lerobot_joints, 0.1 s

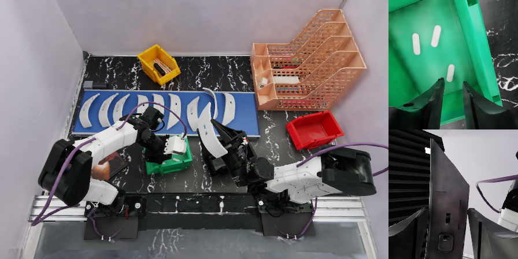R joints 79 73 15 85 46 112, 153 -17 315, 82 48 32, -13 69 -72, 48. L joints -32 78 44 -46 26 61, 166 145 54, -10 -46 -88, -99 11 6, 22. Camera -203 36 946, 49 -2 -87, -2 -100 1
{"right_j1.pos": 79.3, "right_j2.pos": 73.2, "right_j3.pos": 15.1, "right_j4.pos": 84.7, "right_j5.pos": 45.9, "right_j6.pos": 111.9, "right_grip.pos": 54, "left_j1.pos": -31.7, "left_j2.pos": 78.5, "left_j3.pos": 43.9, "left_j4.pos": -45.8, "left_j5.pos": 26.4, "left_j6.pos": 61.4, "left_grip.pos": 25}

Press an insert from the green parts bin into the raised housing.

{"right_j1.pos": 79.3, "right_j2.pos": 73.2, "right_j3.pos": 15.1, "right_j4.pos": 84.7, "right_j5.pos": 45.9, "right_j6.pos": 111.9, "right_grip.pos": 7, "left_j1.pos": -32.3, "left_j2.pos": 80.7, "left_j3.pos": 42.0, "left_j4.pos": -41.2, "left_j5.pos": 24.0, "left_j6.pos": 60.2, "left_grip.pos": 24}
